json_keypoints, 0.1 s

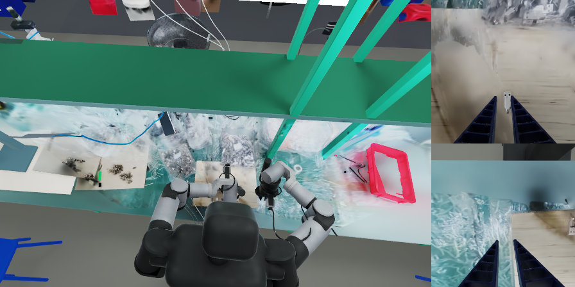R 309 -249 90, -33 -2 -94, -5 100 0, 22. L 406 -35 40, 46 4 -89, 10 -100 0, 21. Camera 7 21 1367, 45 2 -89, 9 -100 2
{"right": {"points": [349.3, -247.0, 203.0, 310.4, -269.8, 89.9, 308.1, -228.0, 90.0]}, "left": {"points": [350.4, -39.8, 146.4, 407.8, -55.5, 40.2, 403.8, -14.2, 40.0]}}

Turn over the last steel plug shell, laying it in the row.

{"right": {"points": [349.1, -247.0, 202.8, 310.0, -269.6, 89.7, 307.8, -228.2, 89.8]}, "left": {"points": [349.1, -44.2, 139.6, 409.1, -59.2, 34.7, 405.2, -17.8, 34.7]}}
